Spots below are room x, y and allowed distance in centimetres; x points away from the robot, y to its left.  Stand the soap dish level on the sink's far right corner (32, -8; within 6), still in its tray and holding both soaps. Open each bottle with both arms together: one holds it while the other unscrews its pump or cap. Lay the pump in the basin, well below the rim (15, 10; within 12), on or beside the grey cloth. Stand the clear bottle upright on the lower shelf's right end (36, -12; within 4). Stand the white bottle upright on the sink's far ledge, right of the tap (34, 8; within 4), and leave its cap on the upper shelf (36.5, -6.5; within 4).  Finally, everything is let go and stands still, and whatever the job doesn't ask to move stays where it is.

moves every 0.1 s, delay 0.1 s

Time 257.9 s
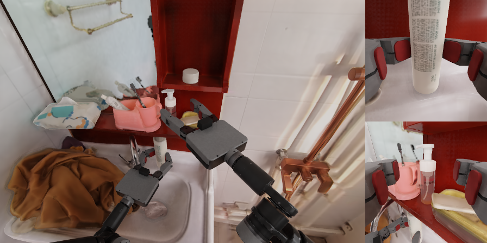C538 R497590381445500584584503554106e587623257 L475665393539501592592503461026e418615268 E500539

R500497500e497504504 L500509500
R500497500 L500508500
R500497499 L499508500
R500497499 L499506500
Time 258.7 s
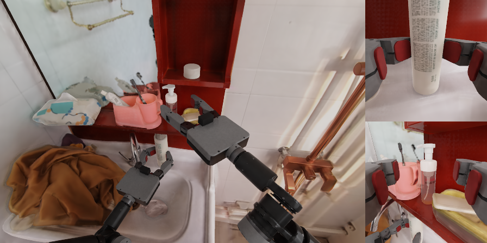C538 R500584382446501584584503554106e588621260 L479661396540499592592503460025e420613271 E500539

L503503508500500501540
L504501509500500500540
L503501506500500500540
L501501502500500500519
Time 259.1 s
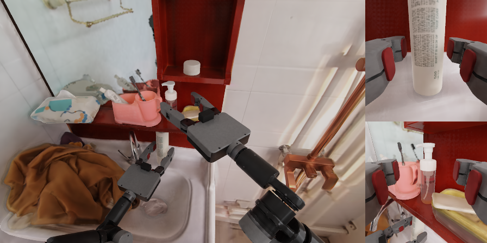C539 R495584381446501584584503554106e583622261 L475662398540500592592504460094e416614271 E500539

R500498500 L500501500500500500505
R500498500 L500500500
L498500494
L495501489
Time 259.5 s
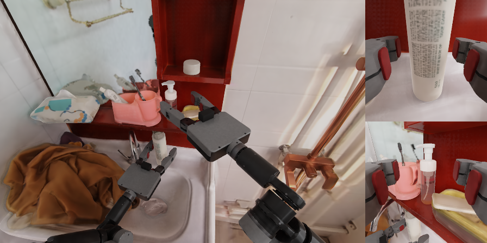C539 R495583381446500584584503554106e583622261 L475661398540500592592504460106e416614271 E500539

L497499490
L496500490500501500500
L495500488499503500500
R500502500 L496499492
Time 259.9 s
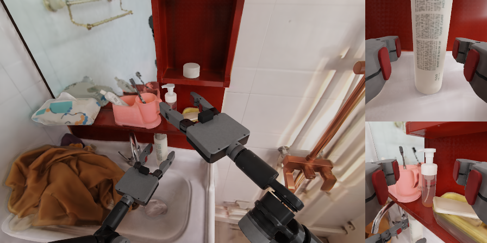C538 R499581382446500584584503554106e588620261 L477662395541500591591504460106e418614270 E500539

R500502500e501502500 L496499492500502500500e465521478
R500503499e501505501 L496500490500503500500e458527474
R500504500 L493502485500504500500e467517479
R500503500 L495501492
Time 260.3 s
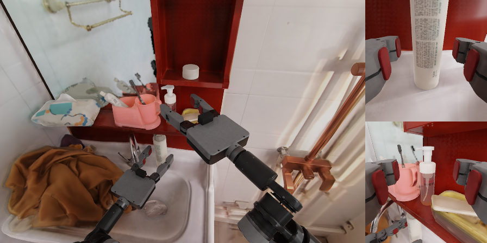C540 R496588380445500584584503555106e585625260 L472667389544500590590504456106e405624261 E500539

L497500494500502500500
L499497492
L498498491500502500500
L497499492500503500500
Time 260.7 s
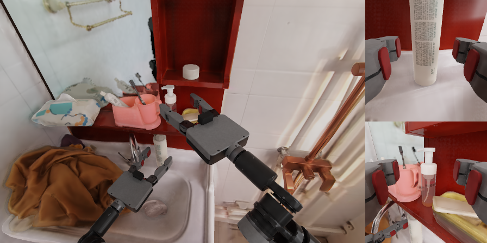C540 R496588380445500584583503555106e585625259 L472666386547500588588504453106e400626257 E500539

L498500496
L499499497
L500497495500501500500
L500497495500502500500
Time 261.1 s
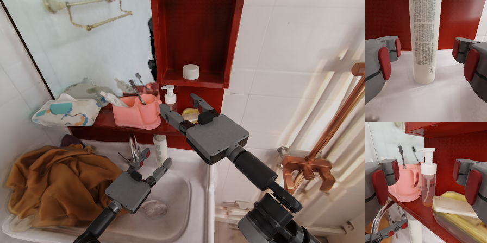C540 R496588380445500584583503555106e585625259 L471666384549500587587504451106e396627255 E500539

L500498496
L500498496500501500500
L499499496
L499499497500501500500
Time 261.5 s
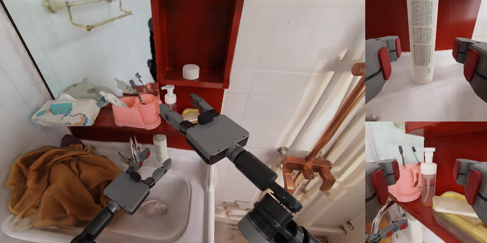C540 R496588380445500584583503555106e585625259 L471664382550500586586504450106e393627254 E500539

L500499497
L500499498
L500499498500501500500
L500499498
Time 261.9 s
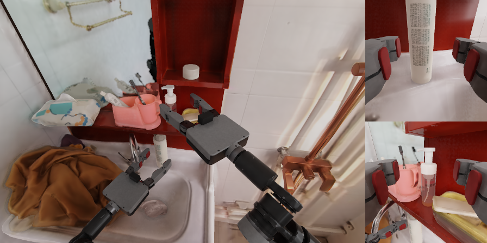C540 R496588380445500584583503555106e585625259 L471664381551500586586504449106e392627253 E500539

L500500498
L500499498500501500500
L499499498
L500499498
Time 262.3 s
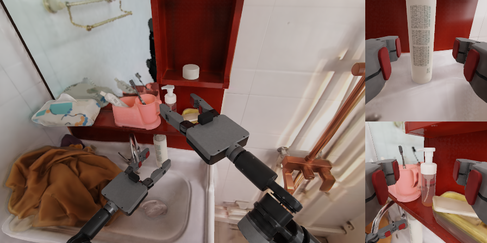C540 R496588380445500584583503555106e585625259 L471663380552500585585504448106e391627252 E500539

L500499498
L500499498500501500500
L500500498
L500500498
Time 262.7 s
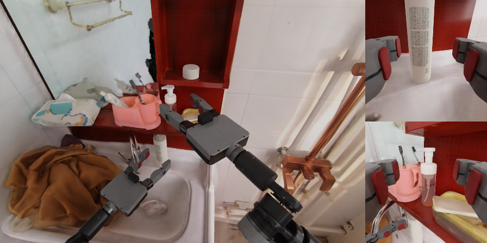C540 R496588380445500584583503555106e585625259 L471663380553500585585504447106e389627251 E500539

L500499498
L499499498499501500500
L499500499
L499500499
